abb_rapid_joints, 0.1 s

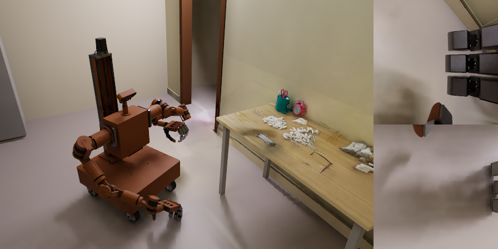R joints 145 -88 -136 -31 -80 -71 87, 443 -127 -656, -12 -58 -81, -72 -51 48, 114, tips -128 -30 147, -226 -162 112, -206 -195 101, -176 -221 95. L joints -72 -25 29 113 129 -132 75, 114 493 -402, 6 0 -100, 67 74 4, 26, tips -136 65 123, -124 96 122, -99 121 122, -75 145 110. Torso joints 11. Base. Camera 1544 -1273 987, -53 71 -47, 80 60 0
T_ROB_R: MoveAbsJ [145.4,-88.1,-135.9,-30.9,-80.3,-71.2,86.9], vmax, fine, tool0;
T_ROB_R: g_MoveTo 114.0;
T_ROB_R: Set_thumb [-128.5,-29.7,147.5];
T_ROB_R: Set_index [-225.7,-161.9,111.6];
T_ROB_R: Set_middle [-205.5,-194.7,100.9];
T_ROB_R: Set_ring [-176.3,-221.0,94.9];
T_ROB_L: MoveAbsJ [-71.8,-25.4,28.8,112.6,129.3,-132.0,74.6], vmax, fine, tool0;
T_ROB_L: g_MoveTo 26.0;
T_ROB_L: Set_thumb [-135.5,65.5,122.7];
T_ROB_L: Set_index [-123.7,96.3,122.5];
T_ROB_L: Set_middle [-98.6,121.1,121.5];
T_ROB_L: Set_ring [-74.8,145.1,110.3];
Set_torso [11.4];
Set_base [0.0,0.0,0.0];

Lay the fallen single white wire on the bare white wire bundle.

T_ROB_R: Set_thumb [-128.9,-29.8,147.3];
T_ROB_R: Set_index [-225.5,-161.8,111.9];
T_ROB_R: Set_middle [-205.2,-194.4,101.1];
T_ROB_R: Set_ring [-176.3,-221.1,94.9];
T_ROB_L: g_MoveTo 24.9;
T_ROB_L: Set_thumb [-135.7,65.5,122.6];
T_ROB_L: Set_index [-123.0,95.7,122.4];
T_ROB_L: Set_middle [-99.1,121.6,121.6];
T_ROB_L: Set_ring [-74.6,144.9,110.3];
Set_base [-9.0,-3.2,0.4];
